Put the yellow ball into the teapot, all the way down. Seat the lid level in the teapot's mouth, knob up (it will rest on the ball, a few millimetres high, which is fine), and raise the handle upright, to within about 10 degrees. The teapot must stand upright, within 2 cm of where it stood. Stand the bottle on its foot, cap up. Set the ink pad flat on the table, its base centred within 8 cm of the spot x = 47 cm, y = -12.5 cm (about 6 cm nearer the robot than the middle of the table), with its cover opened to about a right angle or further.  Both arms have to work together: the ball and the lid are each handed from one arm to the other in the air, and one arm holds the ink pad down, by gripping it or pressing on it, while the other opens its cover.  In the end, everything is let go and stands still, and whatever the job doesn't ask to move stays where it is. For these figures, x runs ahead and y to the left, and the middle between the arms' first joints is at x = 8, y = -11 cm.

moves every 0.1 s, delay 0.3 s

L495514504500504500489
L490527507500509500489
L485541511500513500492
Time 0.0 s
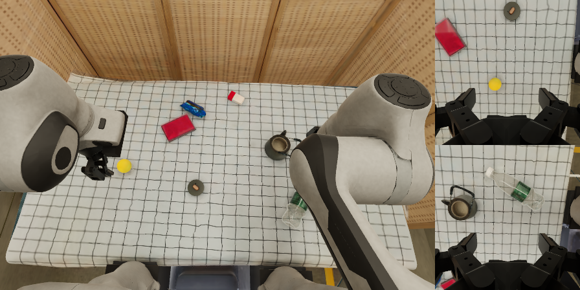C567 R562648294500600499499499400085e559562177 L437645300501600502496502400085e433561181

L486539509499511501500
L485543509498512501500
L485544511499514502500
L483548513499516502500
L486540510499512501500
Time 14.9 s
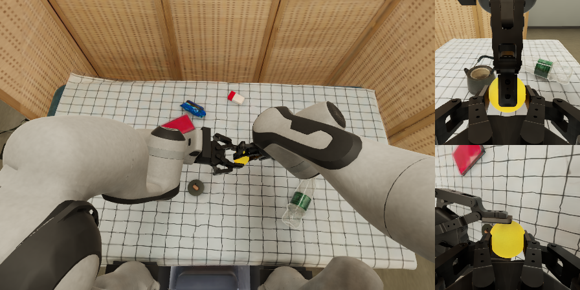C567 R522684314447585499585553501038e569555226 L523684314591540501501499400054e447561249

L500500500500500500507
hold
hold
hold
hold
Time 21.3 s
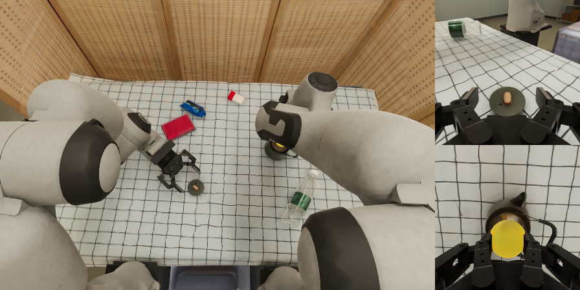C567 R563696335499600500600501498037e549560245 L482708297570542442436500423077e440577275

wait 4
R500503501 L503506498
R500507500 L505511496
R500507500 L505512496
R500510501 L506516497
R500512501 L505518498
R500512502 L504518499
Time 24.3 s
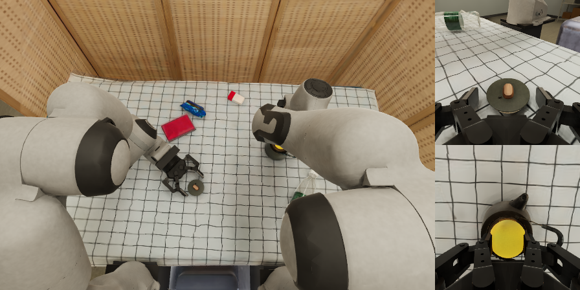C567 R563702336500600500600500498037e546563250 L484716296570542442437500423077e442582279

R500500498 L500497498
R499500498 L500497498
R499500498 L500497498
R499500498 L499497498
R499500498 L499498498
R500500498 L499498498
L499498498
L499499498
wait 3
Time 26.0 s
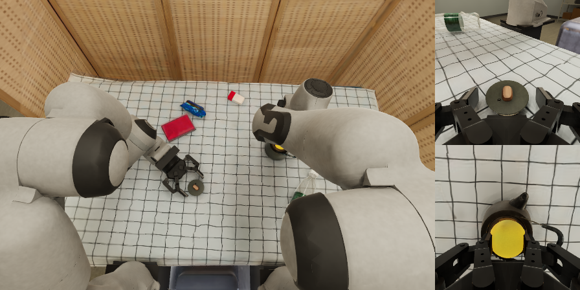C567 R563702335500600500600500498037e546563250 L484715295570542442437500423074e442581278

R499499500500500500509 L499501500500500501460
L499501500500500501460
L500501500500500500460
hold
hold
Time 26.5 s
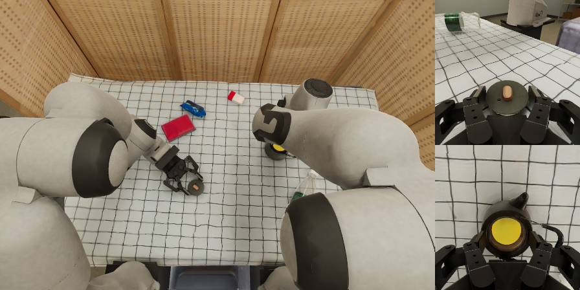C567 R563702335500600499600500498060e547562249 L484715295570542442437500423057e442581277

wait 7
R498480498 L507481503500497501490
R495459496 L514460506501493502490
R483453490501500503500 L526455511501488503490
R471454484502499507500 L536455514502483503490
R465464478502499509500 L539464514502482504490
R461474473501498509500 L540473512502481505490
R460480471500498508500 L540478512502480505490
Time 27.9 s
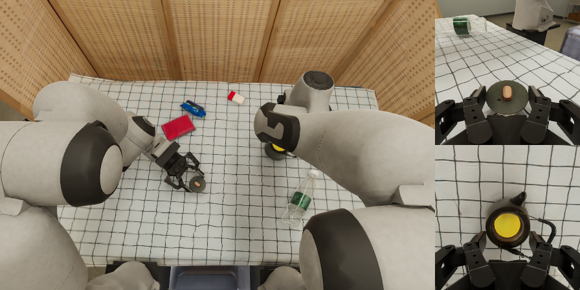C567 R560692335501600499600499499060e552559242 L488707299574543448443499418057e442576272

R460483472500498508500 L539480513502480504490
R459482473500498508500 L538479513501479504490
R458482473500498508500 L538478514501479504490
R460482474500499507500 L536479514501480505490
R463483476501499507500 L535479514502481505490
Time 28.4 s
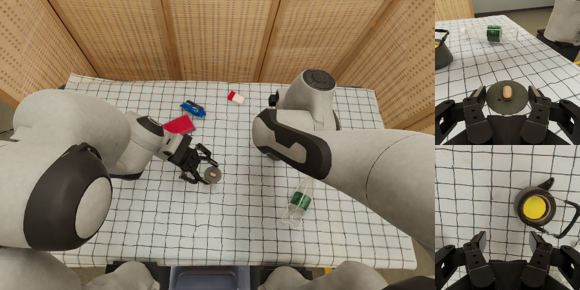C567 R546683326491600500600509501060e563555229 L503699304581548467463498407057e444567261

R469485479501499506500 L532480513501482504490
R474488482500499505500 L528482511501484503490
R479491484500499504500 L523484509501486502490
R485494489500499503500 L516488507501490502490
R488496491 L514490506500491502490
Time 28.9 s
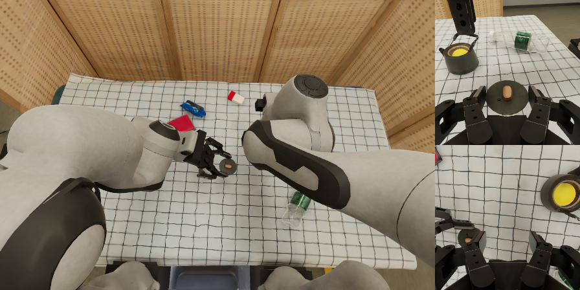C567 R533677319484599500599516503060e569554222 L515693310584553486484499401057e446563253

R490497492500499502500 L512492506500492501490
R490497493 L512492506500492501490
R490497493500500502500 L512493505500493501490
R490497494 L512492504500493501490
R490497494500500502500 L513492504500493501490
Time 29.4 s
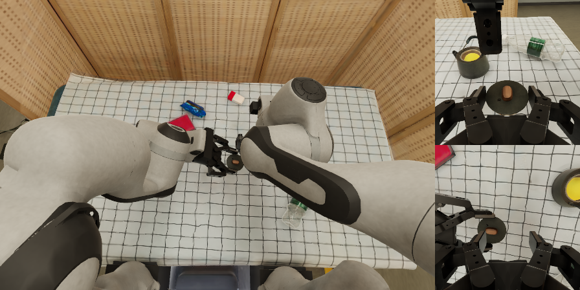C567 R529675316482598500598518504060e572554218 L520690312583555494493499400057e447561249

R491498494 L512492504501494500490
R493499495 L509493503501495500490
R495500496 L506495502500496500490
R496500498 L504496502500497500490
R497501498 L504496501
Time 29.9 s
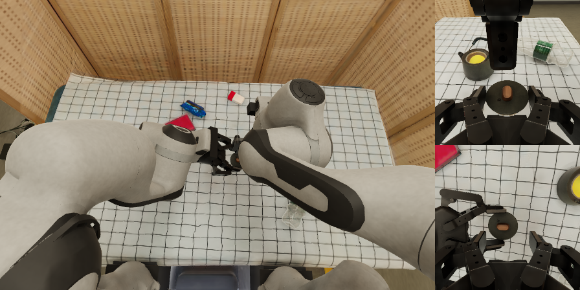C567 R527674314480598500598520504060e573554217 L523689313583556499499500400057e448560247

R497501499 L504496501
R498501499 L504497501
L503498500
hold
hold
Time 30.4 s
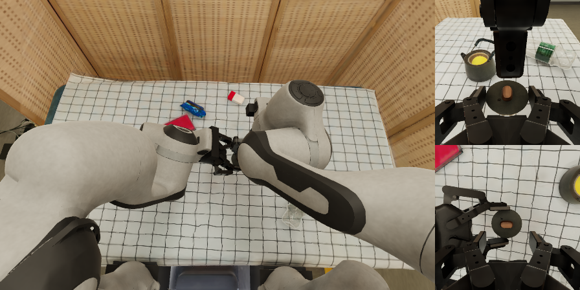C567 R526674314480598500598520504060e574554217 L523688314583556500501500400057e448560247

hold
hold
hold
R500500501500500501482
R500500501500500501482
R499500501500500501485
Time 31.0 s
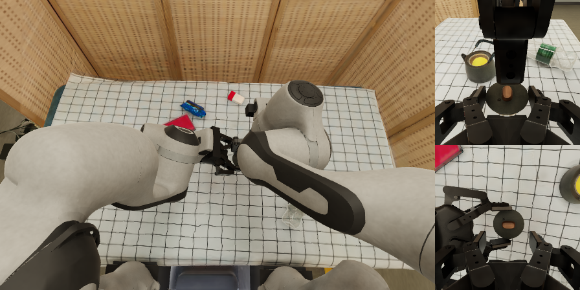C567 R526674314480598500598520504060e574554217 L524688313583556501501500400057e448560246

R499500501500499501494
hold
hold
hold
hold
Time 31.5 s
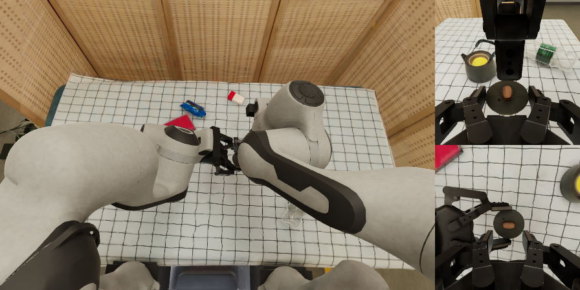C567 R526674313479598500598521503042e574554217 L524688313583556501501500400057e448560246

hold
hold
hold
R499508502
R498516502
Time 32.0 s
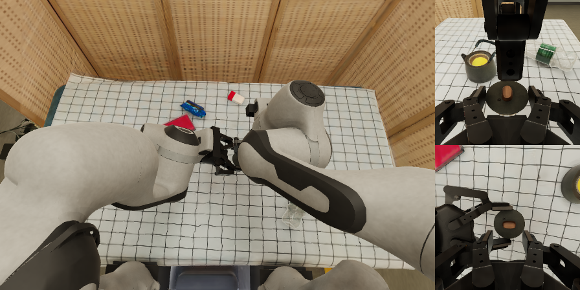C567 R526674313479598500598521504042e574554217 L524688313583556501501500400057e448560246

R499517502
R499522501
R499523501500499498500
R499520501
R500518501
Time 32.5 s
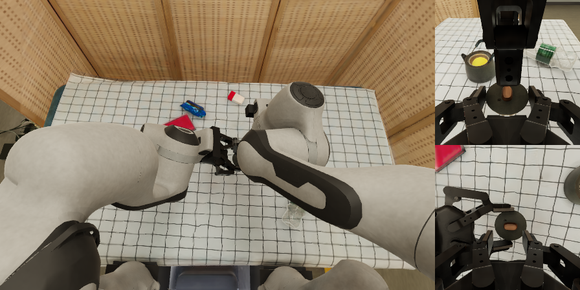C567 R525677314477597500597523504042e573554219 L524688313583556501501500400057e448560246

R500517501
R500514501
R500513500
R500512500
R500512500
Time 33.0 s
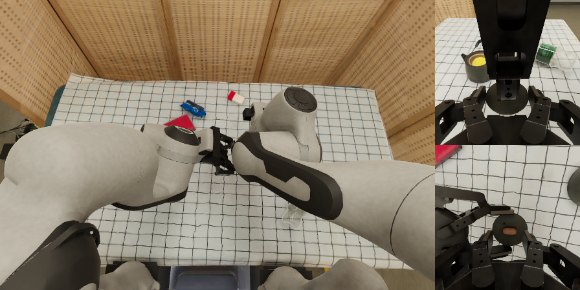C567 R524681314478598499597522505042e569554222 L524688313583556501501500400057e448560246

R501512500
R501512500
R501512500
R501510500
R501509500
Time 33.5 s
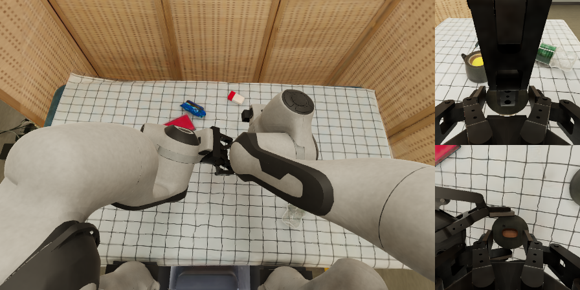C567 R524683314478598499597522505042e567554224 L524688314583556501501500400057e448560246

R501507499
R501506499
R501506499
R501506500
R501506499
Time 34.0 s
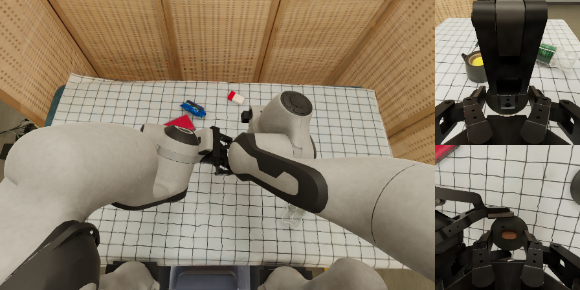C567 R524684314478598499597522505042e566554225 L524688314583556501501500400057e448560246

R501504500
R501502500
hold
hold
hold
hold
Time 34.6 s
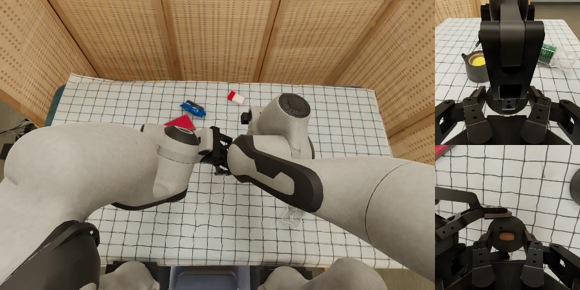C567 R524686314479598499598521505042e565554225 L524688314583556501501500400057e448560246

R499499500500500500460
R499499500500500500460
R499499500500500500461
R499499500500500500470
R500499500500500500476
R500499500500500500476
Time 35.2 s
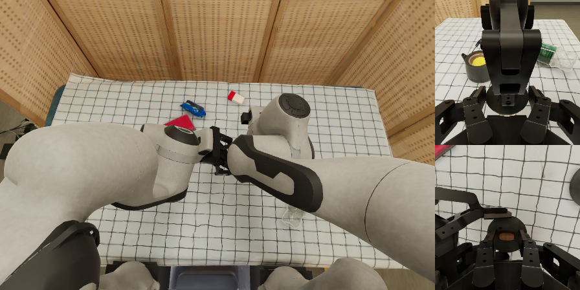C567 R524686314479598500598521505024e565554225 L524688314583556501501500400057e448560246

R500499500500500500476
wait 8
L500500500500500500521
L500500500500500500521
L500500500500500500521
L500500500500500500515
R502500500 L500500500500500500507
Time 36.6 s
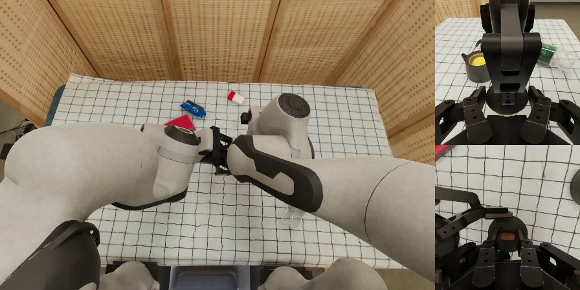C567 R524686314479598500598521505024e565554225 L524688314583556501501500400063e448560246

R502500500
hold
hold
hold
hold
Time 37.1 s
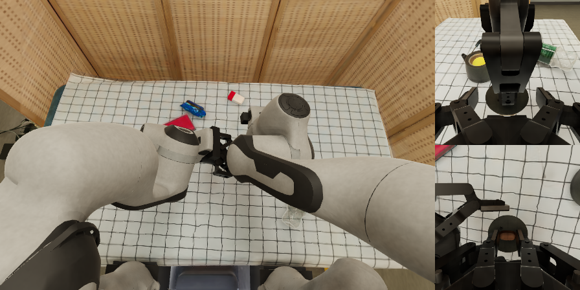C567 R524686314479598500598521505024e565554225 L524688314583556501501500400078e448560246

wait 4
L486500500
L471500499
L457500498
L449498495
L456496493
R507500501500501499490 L457493490
R514500503500503499490 L457491489
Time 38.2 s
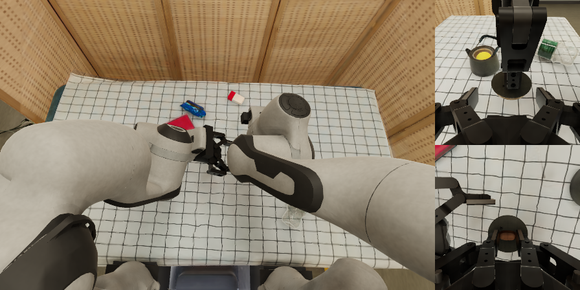C567 R524686314479598500598521505024e565554225 L515689316583556502502500400078e446560247

R520500505500504499490 L453491488
R517500504499504499490 L464491489
R523501509499507498490 L463491489500501501500
R529501514498511497490 L462491488
R536502520498514495490 L457491488
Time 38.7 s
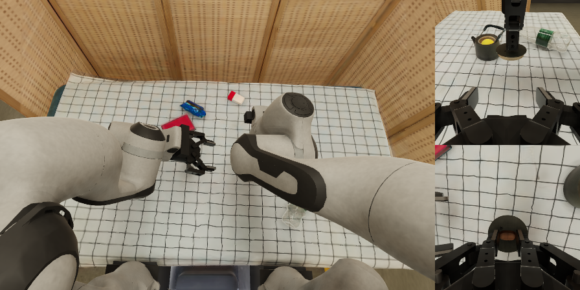C567 R528686315480598501598520503024e566554225 L498689316583556502503500400078e441559245

R529502518498512495490 L466491489
R531504521498513494490 L464492490
R532505523498514493490 L462492489
R537506526497515493490 L457493489500502501500
R531506522497512494490 L466493490
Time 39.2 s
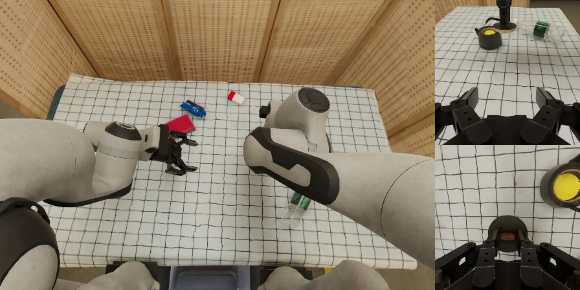C567 R538685320483598502598517490024e566554226 L484689316582557502503500400078e437558243

R534507523497513493490 L467492491
R536507525497515492490 L468492490
R539507527497516492490 L466492490
R538511526497515492490 L468492492
R533515524497513493490 L474492493
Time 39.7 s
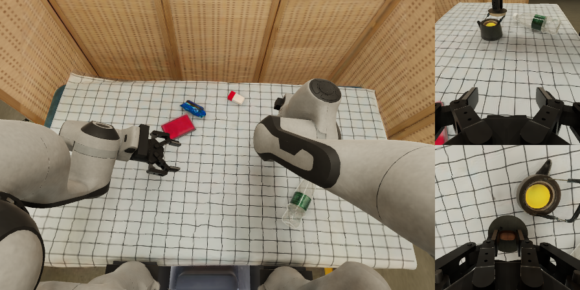C567 R549686326488599503596512473024e563555230 L470689315581558501502499400078e433557243

R527518520497511494490 L481492495
R520518517497509495490 L486493496
R513515514498507496490 L492493496
R508515512499505497490 L496494496
R504514510499503498490 L499494496
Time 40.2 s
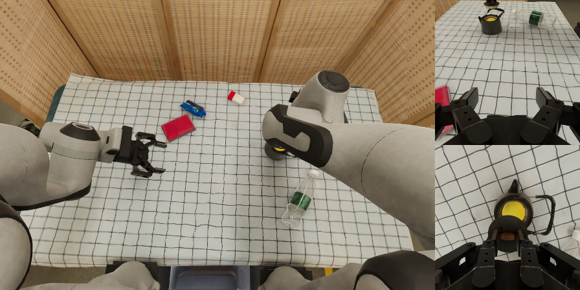C567 R561689332495600502591505460024e558556236 L460688314581558502502500400078e431557242

R502514509 L500495496
R501515508 L501495496
R501515508 L500495496
R501516509 L500495497
R502514509 L500495498
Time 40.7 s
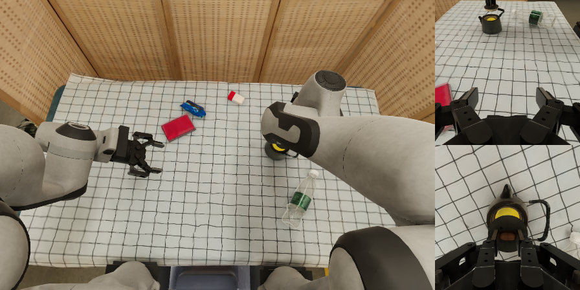C567 R562692333497600500590503456024e554558240 L459688314581558501502500400078e430557242

R502511510 L500496499
R502508510 L500498499
R502506510
R502505509 L500501498
R502505509 L501501498
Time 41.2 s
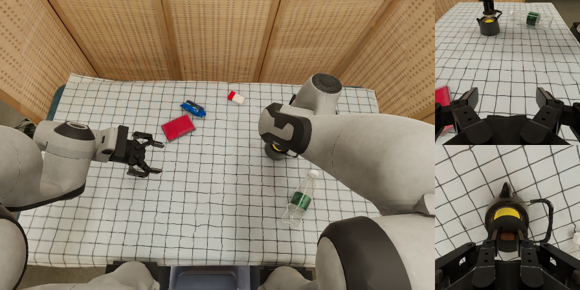C567 R562695333497600499590502456024e552559243 L459687313581558501500500400078e430557241

R502505507 L501501498
R501504505
R500503503
hold
hold
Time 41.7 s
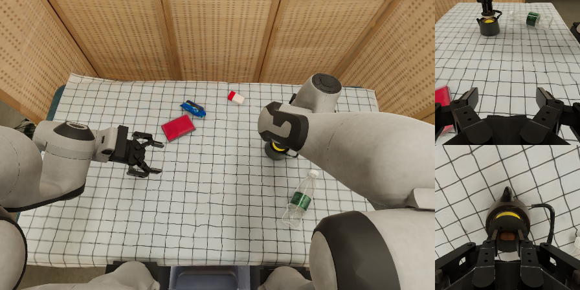C567 R563696335498600501590502456024e551560244 L459687313582558500500500400078e430557241

hold
R500498499
R500498499
R500498499
R500498499
R499498499
R499498499
R499498499
R499498499
R499499499
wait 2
R500500498
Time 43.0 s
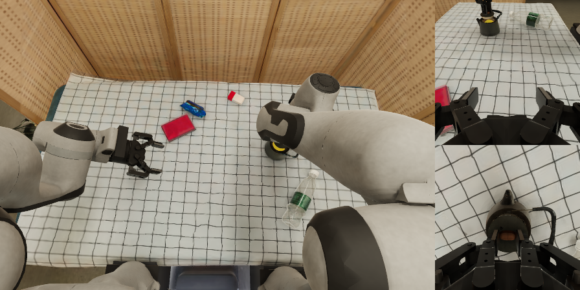C567 R563696336498600501590502456024e550560245 L459687313582558500501500400078e430557241

R500500498
R500500498
R500503497
R500506497
R500507497
R500508498
R500509500
R500510501
R501510502
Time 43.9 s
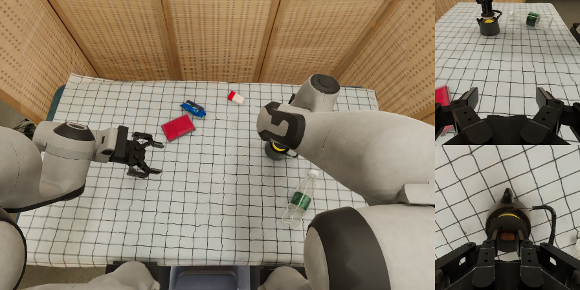C567 R563697335498600500590502456024e551560245 L459687313582558500501500400078e430557241

R502511502
R502511503
R502512503
R502512503
R503512504
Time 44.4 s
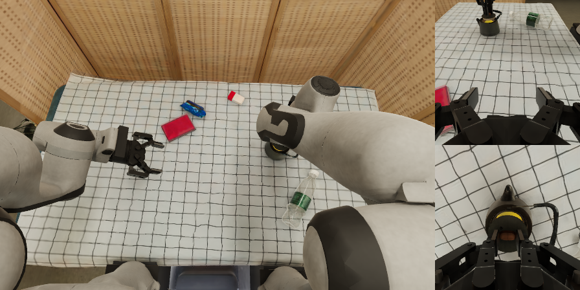C567 R562698334496600500590503456024e550560246 L459687313582558500501500400078e430557241

R503511504
R503511504
R503510504
R502509504
R502508504
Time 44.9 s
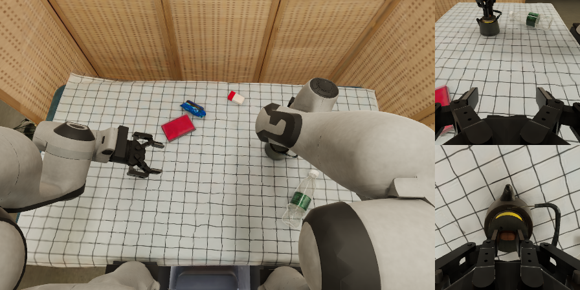C567 R562700334496600500590503456024e550561247 L459687313582558500501500400078e430557241

R502507504
R502507504
R502507504
R502506503
R502505503
R502505502
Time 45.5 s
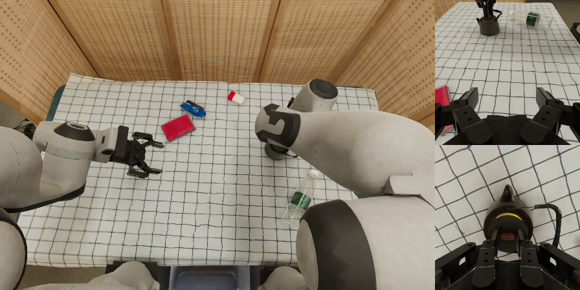C567 R562701334497600501590503456024e549561247 L459687313581558500501500400078e430557241

R502505502
R502505502
R502503502
R502502502
R501499502
R500496502
R499496502
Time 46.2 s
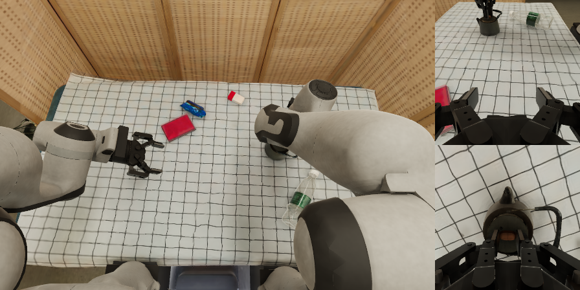C567 R563701335497600501590503456024e549562248 L459687313581558500501500400078e430557241

R499496502
R499497502
R499498502
R499499502
R500500502
R500500502
R500499502
R500499502
R500499502
R500499502
R500498502
R500498502
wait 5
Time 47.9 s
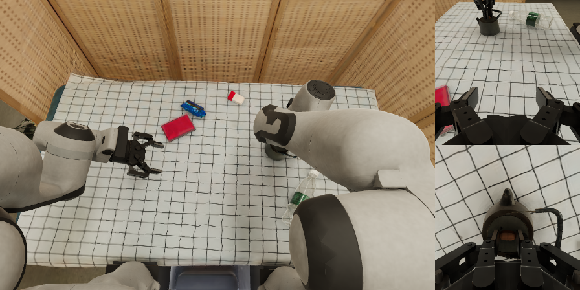C567 R563702336498600501590502456024e548562249 L459687313581558500501500400078e430557241

hold
hold
R499500499500500500514
R499500499500500500512
R499500499500500500512
R499500498500500500506
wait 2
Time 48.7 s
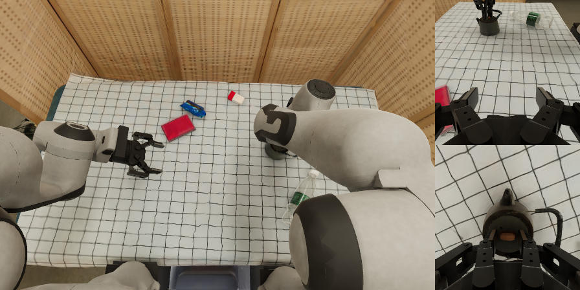C567 R563702336498600501590502456036e548562249 L459687313581558500501500400078e430557241

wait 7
R500488499
R500476500
R505470497503500506500
R511467494506501512500
R519476489509501519500
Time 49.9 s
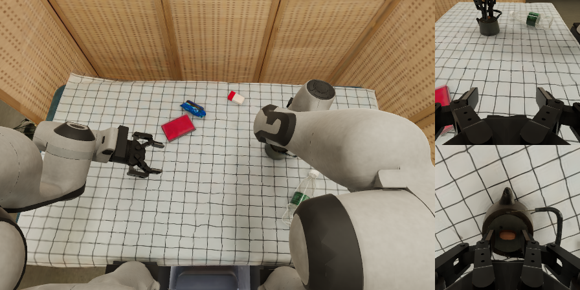C567 R563701335499600501590501456036e549561248 L459687313581558500501500400078e430557241

R525487485511500523500
R528497483512499525500
R528502483513499525500
R518501489510498517500
R515501493510498515500
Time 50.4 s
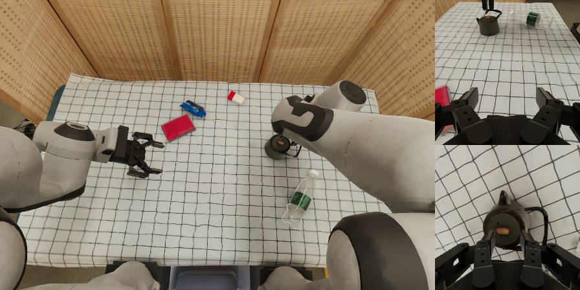C567 R569695333479597510586523454036e556558242 L459687313581558500501500400078e430557241

R511500496510498514500
R510501497509498514500
R510502497507498510500
R511503498506499508500
R510504500506499507500
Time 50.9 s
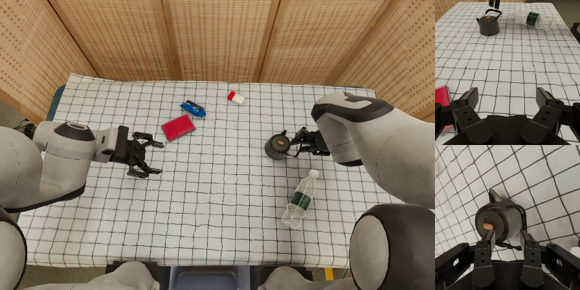C567 R575695329458588521578547458036e561558242 L459687313581558500501500400078e430557241

R510504500506499508500
R512505500506499508500
R514504501506499507500
R515504503506499507500
R512503505505499504500
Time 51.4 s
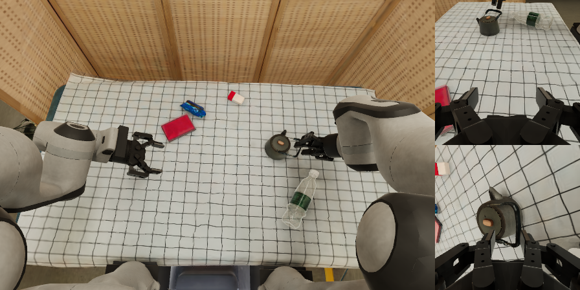C567 R577696326449582526572557460036e563559243 L459687313581558500501500400078e430557241

R510502506504499502500
R507502507503499501500
R505501507
R505501507
R506501506
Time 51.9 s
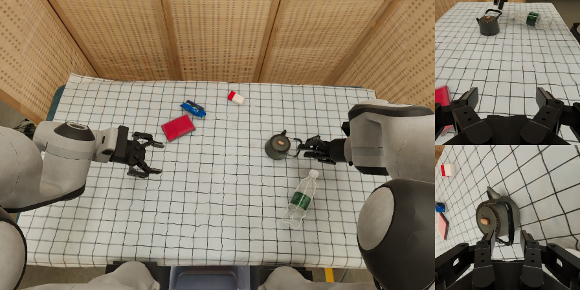C567 R580697325445578528568562462036e565560246 L459687313581558500501500400078e430557241

R506502505
R505502503
R503501501
hold
hold
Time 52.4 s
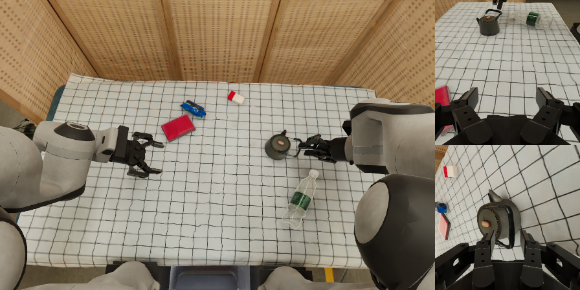C567 R581697327444577530568563464036e565561247 L459687313581558500501500400078e430557241

R498499500
R498499500
R498499500
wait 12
R496504501
R492509504
R489514505
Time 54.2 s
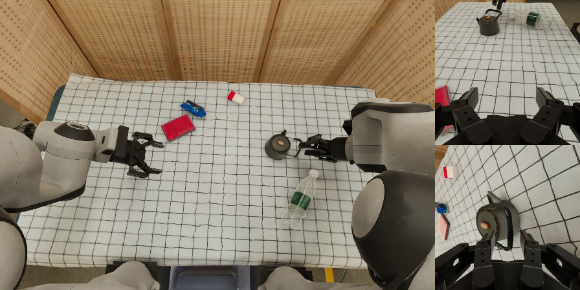C567 R581697327444577529568563464036e564561248 L459687313581558500501500400078e430557241

R489519505
R492520504
R495519504499499497500
R499512504499499497500
R501505504499499496500
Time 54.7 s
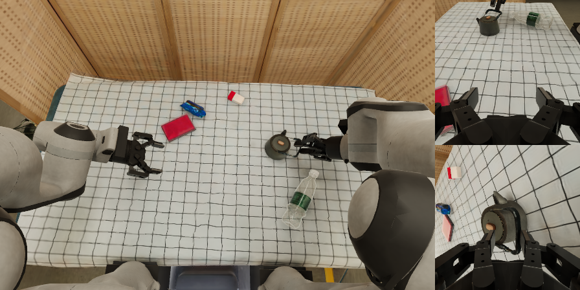C567 R576699329442576531566565464036e563561249 L459687313581558500501500400078e430557241

R503499505499499496500
R503494505499499497500
R501490505
R500486504
R498483504
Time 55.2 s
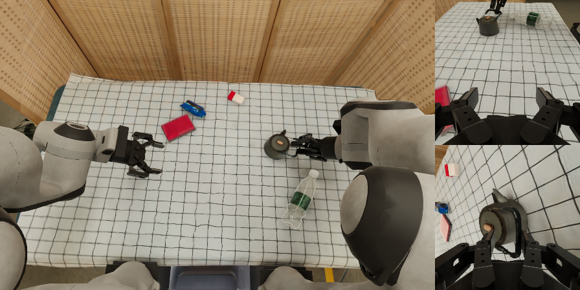C567 R574700330443576530567565464036e563562250 L459687313581558500501500400078e430557241

R496481504
R494480504
R492480504
R489482505
R487484505499501497500
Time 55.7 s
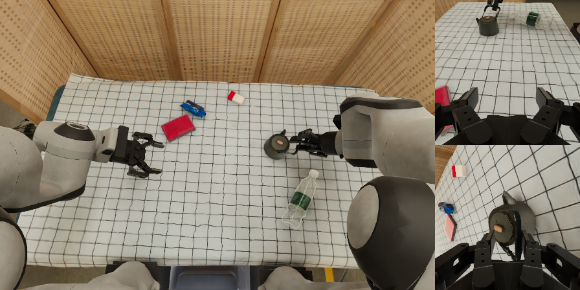C567 R572694332442576530568565465036e563560246 L459687313581558500501500400078e430557241

R485487505498501497500
R484490504498500497500
R489494502498500498500
R491497501
R493499501498500497500
